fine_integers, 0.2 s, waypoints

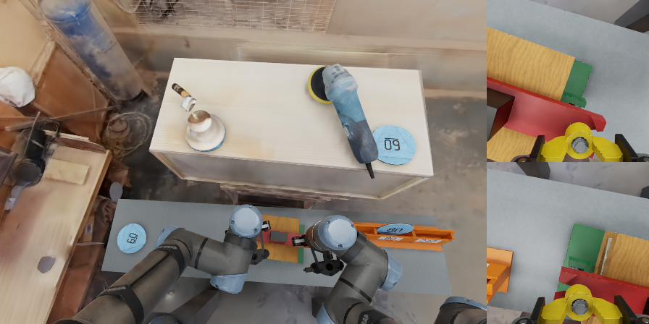R 318 -104 867, 0 0 -100, -19 98 0, 67. L 332 103 867, 0 0 -100, -27 96 0, 67. Camera 252 84 1770, 35 5 -94, 6 -100 -3
31809,-10418,86668,2998,-31262,-26,6720,33164,10315,86740,4294,-31108,-37,6732

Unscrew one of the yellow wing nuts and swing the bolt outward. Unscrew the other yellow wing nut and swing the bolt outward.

31769,-11025,86790,11311,-29298,-33,2715,33256,10829,86922,12620,-28749,-24,2753
